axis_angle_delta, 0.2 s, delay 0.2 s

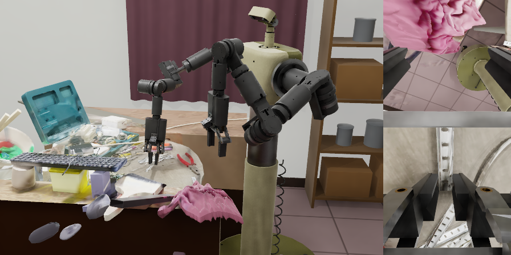R 498 -124 41, 13 10 -99, 88 -47 6, 15. L 419 410 293, 2 -1 -100, 1 -100 1, 78. Camera 949 1611 857, -32 -88 -34, -94 35 0

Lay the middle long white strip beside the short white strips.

right position: 4.1 5.6 -0.2; rotation: -0.12 -0.32 0.94 20.4; gripper: 1.0
left rotation: 0.09 0.60 0.79 0.1
